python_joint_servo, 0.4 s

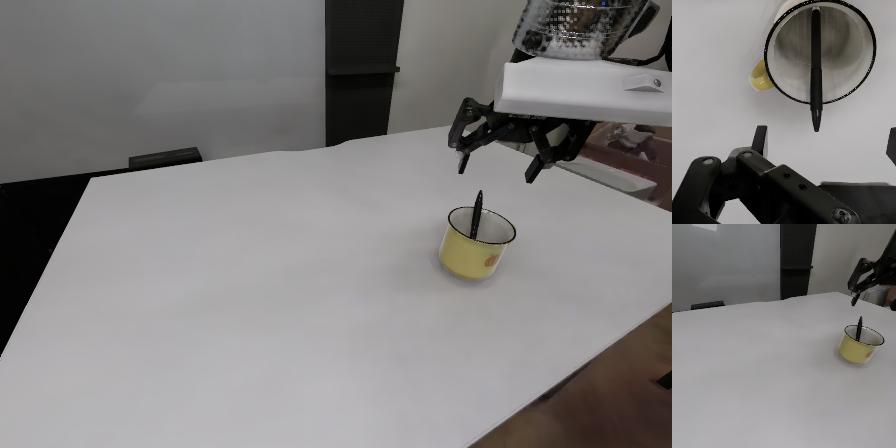R joints -21 8 15 -148 -45 164 81, 473 -30 153, 19 -18 -97, 69 73 -1, 88. Camera 257 348 333, 70 -38 -60, -46 -89 2
arm.servo_j([-0.363, 0.138, 0.267, -2.591, -0.791, 2.860, 1.411])
arm.gripper.move(0.088)

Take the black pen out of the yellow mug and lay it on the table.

arm.servo_j([-0.343, 0.210, 0.222, -2.556, -0.913, 2.887, 1.533])
arm.gripper.move(0.062)
